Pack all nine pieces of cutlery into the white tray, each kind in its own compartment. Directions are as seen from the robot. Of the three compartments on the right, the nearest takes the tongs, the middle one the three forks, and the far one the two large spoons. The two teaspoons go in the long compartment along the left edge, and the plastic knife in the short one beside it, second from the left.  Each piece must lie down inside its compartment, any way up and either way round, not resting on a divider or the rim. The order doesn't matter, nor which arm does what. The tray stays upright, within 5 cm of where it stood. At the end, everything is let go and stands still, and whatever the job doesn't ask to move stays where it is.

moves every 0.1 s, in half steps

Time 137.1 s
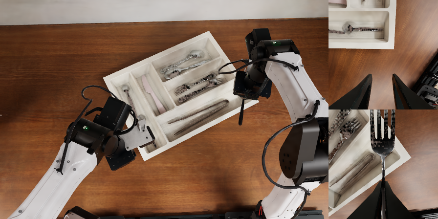C569 R562697339500600500596500473006 L474693293517598508547500412035

R431498548499564502495
R431498548499564502495
R432500551501564503495
R433500549501562503495
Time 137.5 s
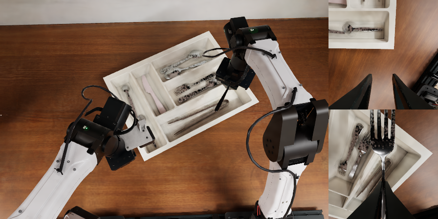C569 R550697348500600500585500448006 L474693293517598508547500412035

R433502549501562503495
R431508548503562503495
R431514548505562504495
R435526543503560503495
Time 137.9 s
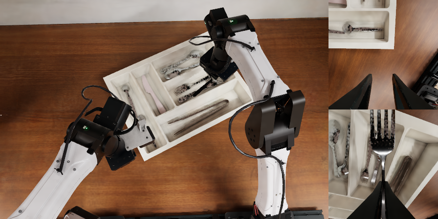C569 R539698357499600503568503426006 L474693293517598508547500412035

R440534541501560503495
R455554527499548502495
R470564515497536501495
R483550507497522501495
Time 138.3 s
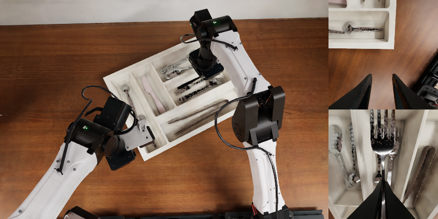C569 R532705362499600503552503415006 L474693293517598508547500412035

R494550498496514499495
R498554493494508498495
R500556487492504497495
R500552487491504497495
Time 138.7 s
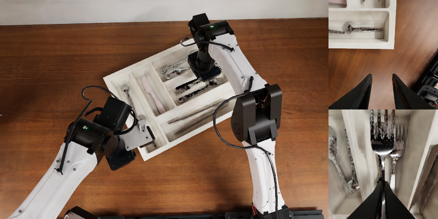C569 R531711363499600504547504412006 L474693293517598508547500412035

R500544487492502497495
R502540488492502497495
R503536491494502498495
R505538491
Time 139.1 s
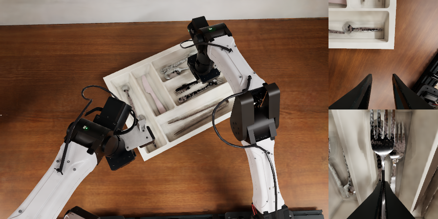C569 R531714363499600503547503412006 L474693293517598508547500412035

R505540491494502498495
R508540490494502498495
R508534490494502498495
R506528487494502498495
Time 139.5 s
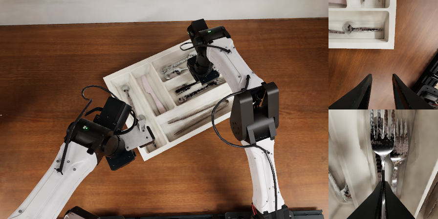C569 R531717363499600503547503412006 L474693293517598508547500412035

R504524489494500498495
R504522489494500498495
R505520491
R505520491
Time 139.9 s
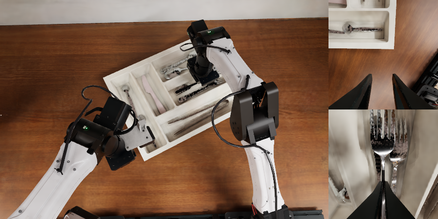C569 R531717362499600502547502412006 L474693293517598508547500412035

R503518491
R502512494
R501506498
hold
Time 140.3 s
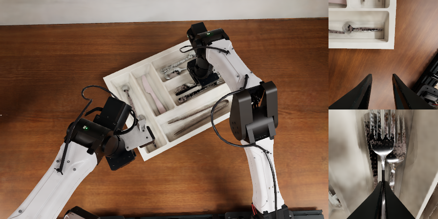C569 R532719361500600500547500412006 L474693293517598508547500412035

hold
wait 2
R500500500500500500515
R500500500500500500515
R500498500500500500511
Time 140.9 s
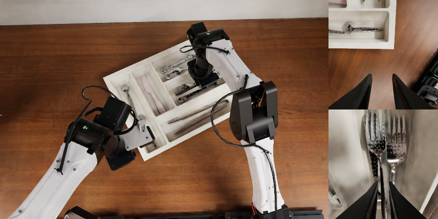C569 R532719361500600500547500412019 L474693293517598508547499412035

hold
hold
hold
R500472500506500502500
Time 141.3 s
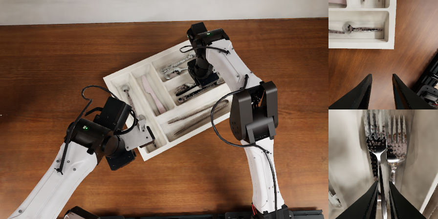C569 R532720361500600500547500412019 L474693293517598508547499412035

R499446502511500504500
R499406502513500504500
R497360509517500506500
R496332513523500508500
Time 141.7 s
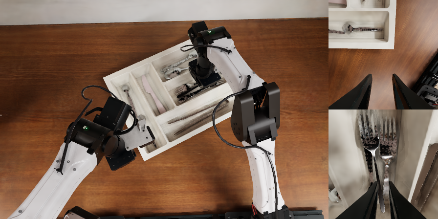C569 R532714359500600498547498412019 L474693293517598508547499412035

R492362525527500509500
R494366517527500509500
R501378496521500507500
R505376485521500507500
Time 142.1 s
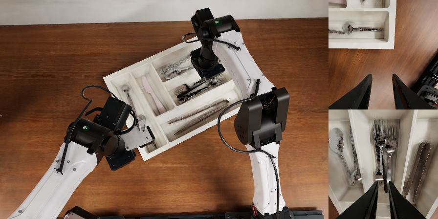C569 R532700360498600506547506412019 L474693293517598508547499412035

R510374472523502508500
R515386456519502506500
R512422464511502504500
R506450483509500503500
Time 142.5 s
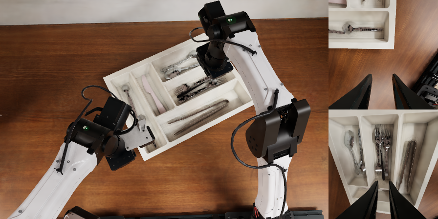C569 R534687355496599513547513413019 L474693293517598508547499412035

R503470492506500502500
R502476494
R501472498506502502500
R501472498506502502500
R501472498506500502500
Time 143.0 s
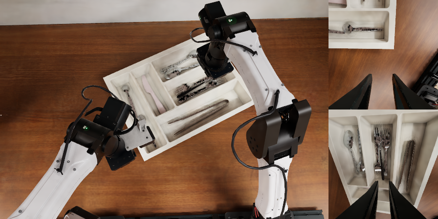C569 R534687355496599512547513413019 L474693293517598508547499412035

R503474499506500502500
R501480498
R501490498
hold
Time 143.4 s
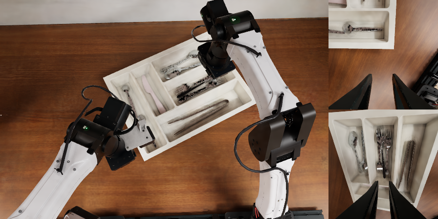C569 R534683355495599515547516413019 L474693293517598508547499412035

hold
hold
hold
hold
